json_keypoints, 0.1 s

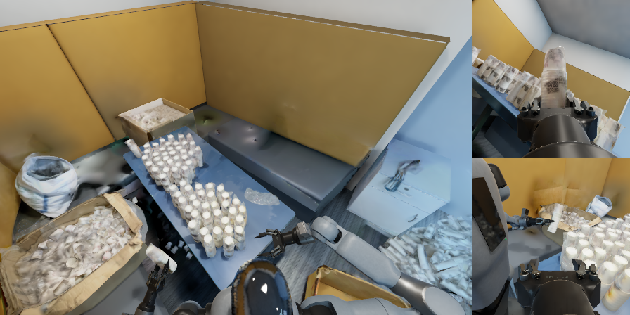R 264 -41 245, -5 87 -49, 99 10 6, 70. L 241 389 131, 95 -24 21, -32 -80 50, 51. Camera -43 57 1143, 68 -1 -73, 0 -100 0
{"right": {"points": [270.9, -145.8, 303.1, 219.7, -45.6, 241.9, 309.2, -36.8, 247.7]}, "left": {"points": [127.2, 418.1, 105.7, 229.7, 360.3, 148.5, 252.2, 417.7, 112.7]}}

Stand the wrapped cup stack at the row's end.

{"right": {"points": [269.4, -105.2, 313.6, 211.9, -11.5, 247.5, 301.4, 2.5, 251.6]}, "left": {"points": [127.3, 393.5, 100.3, 226.3, 332.2, 139.8, 247.8, 375.5, 116.5]}}
